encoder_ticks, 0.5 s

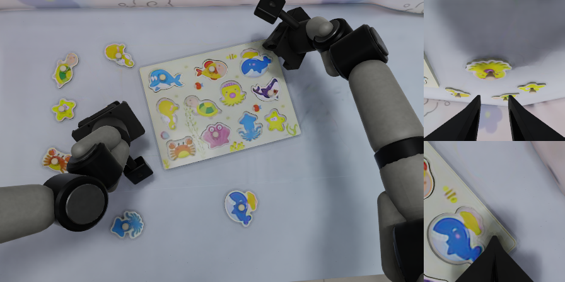R joints -33 29 -28 -60 -3 19 -56, 580 -227 19, 26 44 -86, 87 -50 1, 0. L joints -72 25 -112 -97 -44 38 -55, 425 108 51, 49 28 -82, -50 87 0, 31. Camera 292 -55 620, 14 -6 -99, -5 -100 6
1668,2376,1731,1367,2018,2267,1413,0,1232,2328,779,939,1547,2478,1420,31

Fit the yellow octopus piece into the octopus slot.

1668,2376,1731,1367,2018,2267,1413,0,1243,2323,782,951,1542,2487,1420,32
